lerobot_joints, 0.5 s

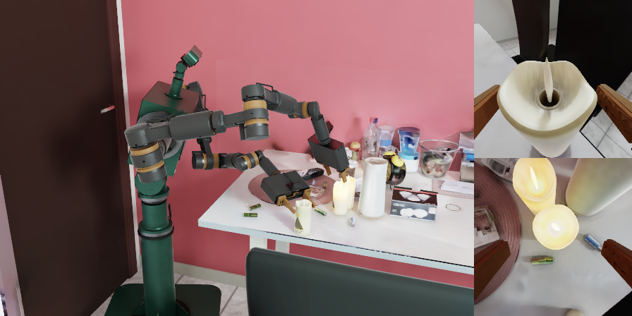R joints 30 78 151 74 98 -47 -151, 678 -164 149, 35 22 -91, 54 -84 0, 71. L joints -124 -136 149 -61 20 40 -13, 549 -303 92, 50 -80 -34, -85 -53 -1, 72. Base. Camera 372 -1814 812, -2 94 -34, 100 2 0
{"right_j1.pos": 30.4, "right_j2.pos": 78.1, "right_j3.pos": 151.2, "right_j4.pos": 73.8, "right_j5.pos": 98.4, "right_j6.pos": -47.3, "right_j7.pos": -151.5, "right_grip.pos": 99, "left_j1.pos": -124.1, "left_j2.pos": -135.9, "left_j3.pos": 149.2, "left_j4.pos": -61.2, "left_j5.pos": 19.5, "left_j6.pos": 39.7, "left_j7.pos": -12.8, "left_grip.pos": 100, "forward.pos": 0.0, "left.pos": 0.0, "turn_left.pos": 0.0}

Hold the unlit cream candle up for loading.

{"right_j1.pos": 30.4, "right_j2.pos": 78.1, "right_j3.pos": 151.2, "right_j4.pos": 73.8, "right_j5.pos": 98.4, "right_j6.pos": -47.3, "right_j7.pos": -151.5, "right_grip.pos": 100, "left_j1.pos": -124.7, "left_j2.pos": -136.3, "left_j3.pos": 148.8, "left_j4.pos": -58.3, "left_j5.pos": 20.1, "left_j6.pos": 37.9, "left_j7.pos": -13.7, "left_grip.pos": 91, "forward.pos": 0.0, "left.pos": 0.0, "turn_left.pos": 0.0}
